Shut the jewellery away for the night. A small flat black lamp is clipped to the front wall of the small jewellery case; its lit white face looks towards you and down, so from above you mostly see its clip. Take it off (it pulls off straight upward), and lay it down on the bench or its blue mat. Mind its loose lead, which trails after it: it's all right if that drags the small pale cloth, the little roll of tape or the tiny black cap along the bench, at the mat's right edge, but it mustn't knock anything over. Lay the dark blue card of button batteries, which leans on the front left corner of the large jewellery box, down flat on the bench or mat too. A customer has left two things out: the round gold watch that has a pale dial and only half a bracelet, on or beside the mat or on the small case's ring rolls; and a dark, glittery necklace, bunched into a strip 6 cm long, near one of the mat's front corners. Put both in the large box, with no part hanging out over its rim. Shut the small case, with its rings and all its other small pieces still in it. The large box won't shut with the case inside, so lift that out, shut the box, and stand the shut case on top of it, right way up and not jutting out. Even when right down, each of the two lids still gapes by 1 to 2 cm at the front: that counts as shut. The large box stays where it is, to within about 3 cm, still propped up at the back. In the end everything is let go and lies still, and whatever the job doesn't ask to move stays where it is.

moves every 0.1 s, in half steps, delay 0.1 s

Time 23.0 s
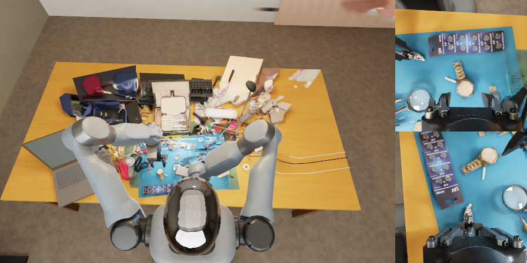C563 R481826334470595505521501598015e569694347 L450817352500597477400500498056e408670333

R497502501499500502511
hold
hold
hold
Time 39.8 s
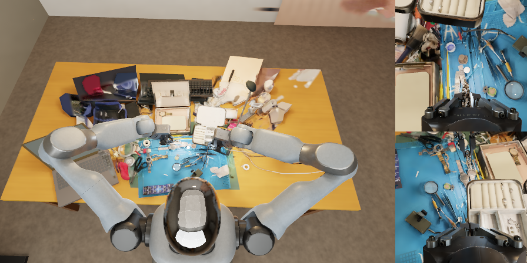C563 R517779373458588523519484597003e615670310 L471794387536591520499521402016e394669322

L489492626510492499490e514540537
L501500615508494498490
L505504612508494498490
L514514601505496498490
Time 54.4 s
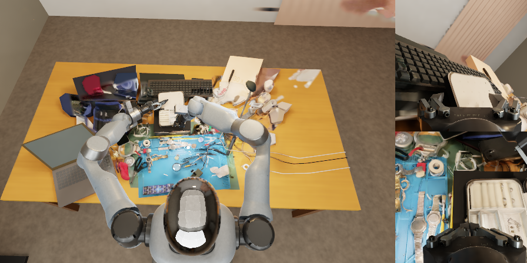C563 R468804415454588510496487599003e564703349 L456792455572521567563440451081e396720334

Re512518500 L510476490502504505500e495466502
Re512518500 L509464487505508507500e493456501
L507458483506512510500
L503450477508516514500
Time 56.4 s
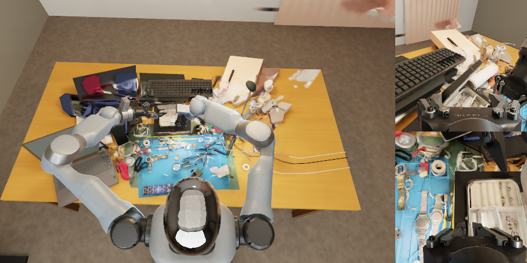C563 R471799413454588510496486599012e571704347 L458775426579543544556481419081e383690320

R540450435 L500502491
R542460427498506504505 L501504485502504505500
R542464432496512507505 L500510479502504508500
R546472441497518510516 L502514471503506511500
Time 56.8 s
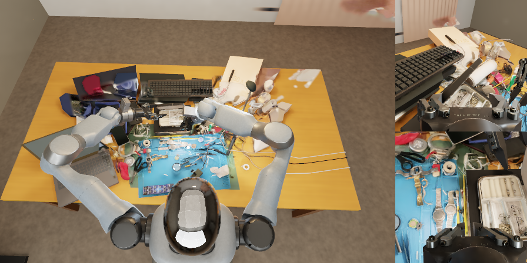C563 R481790403453588512501487599015e586698342 L458776424578545543555483418081e382689319

R550474450498524512514e583480452 L503522461501508514500
R551480453495528513522e579478447 L505530457500508516500
R555482457495530513515 L505534457500508516500
R555484457494532515522 L506542460500508516500
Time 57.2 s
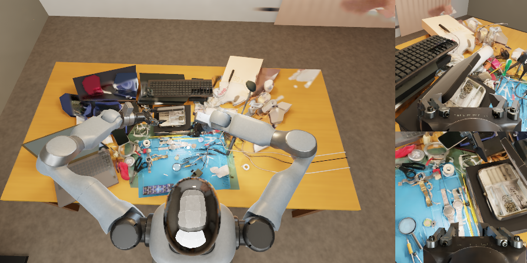C563 R490785395449584518519491598033e602696333 L458780418575552540552489415081e382686318

R552482458494532515515e568490437 L503544465500508516500
R548482458495530513520e557476438 L504542472500508516500e501502503
R551482464498528512514 L504538480501508514500e503506506
R536490472497520510513 L504532489500504509500
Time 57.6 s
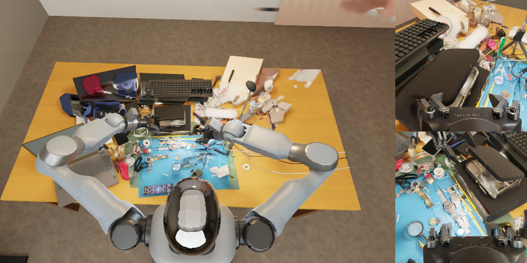C563 R503781386446579529546499589060e617695319 L458790410570562536548497412081e382685318

R522494480497512505507e519482469 L503530490499504506500
R507494490501506503500e501470489 L501524494499504506500
R506496501 L498522499
L499516502501500503500
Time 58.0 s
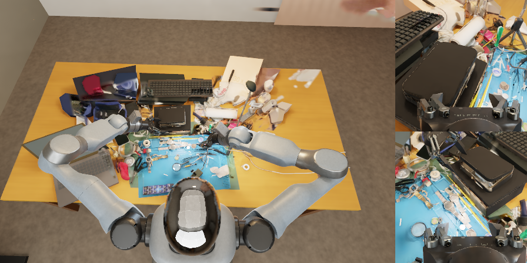C563 R507780383445577532553502585069e622692313 L459795408569565533545498411081e383686320

L497512501501500503500
Re490470506 L496498500
Re487464507 L494488499
L487468495
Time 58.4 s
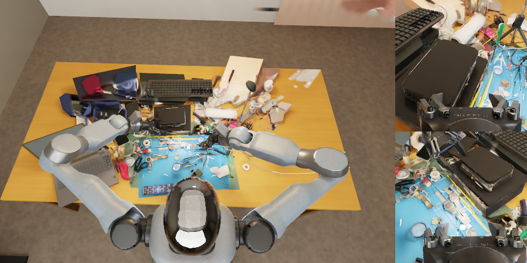C563 R507780383445577533553502585069e621690313 L458796409568565534545498411081e383685320

L480454491
L466450484501494503500
Re488470505 L454454475501490503500
Re485466506 L444456465499486502500e449494413
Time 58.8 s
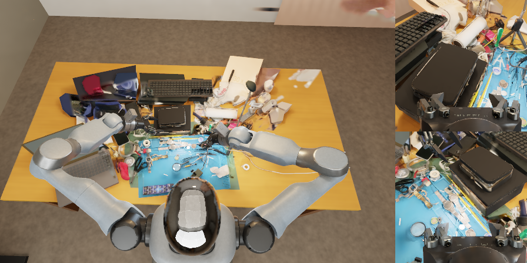C563 R507780383445577533553502585069e620688314 L452788406566566535548499412081e379682311

L436458458498482504500e445504400
L438456459498482504500
L444456460498484504500
L460468474501488503500
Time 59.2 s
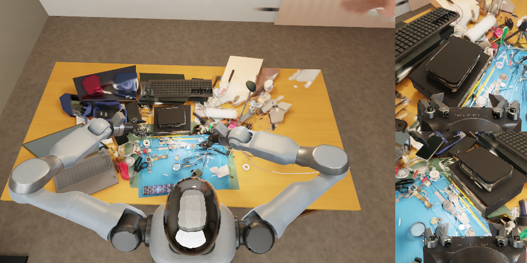C563 R508780383445577533553501585069e619685314 L438780398559569542559499419081e369682293

Re488474505 L477478483502492501500
Re489478503 L490488493
L498494499
hold
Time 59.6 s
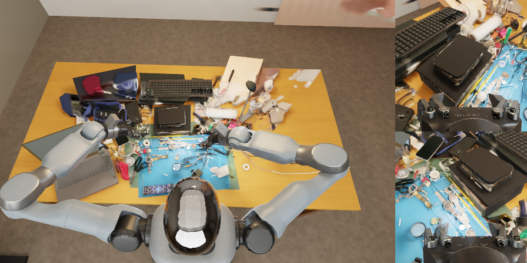C563 R507780383445577533553501585069e618683315 L434776395556570545563499422081e365684284

hold
hold
hold
hold
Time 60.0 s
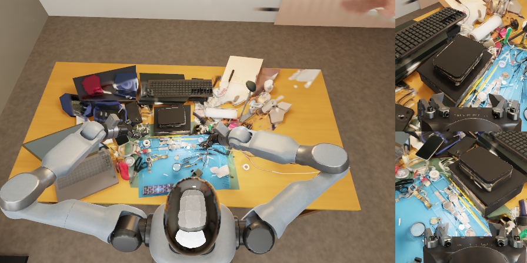C563 R508780383445577533553501585069e618682315 L434776395556570545563499422081e365685283

hold
hold
hold
hold
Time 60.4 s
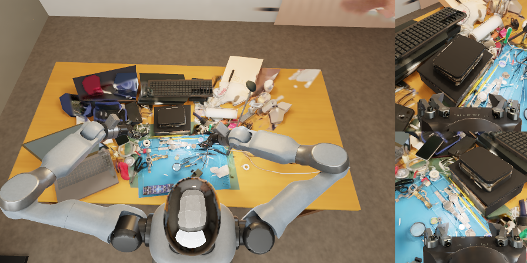C563 R508780383445577533553501585069e618682315 L434776395556570545563499422081e365685283

hold
hold
hold
hold
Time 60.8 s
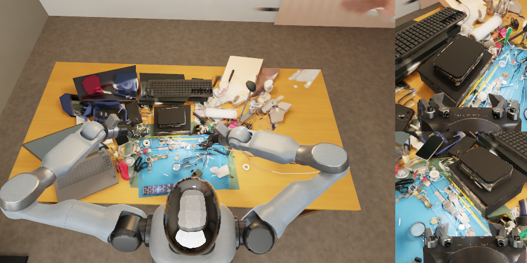C563 R508780383445577533553502585069e618682315 L434776395556570545563499422081e365685283

hold
hold
hold
hold
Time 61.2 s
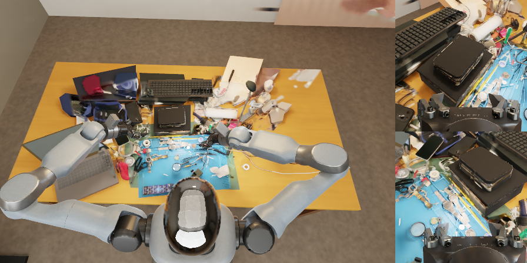C563 R508780383445577533553502585069e618682315 L434776395556570545563499422081e365685283

done
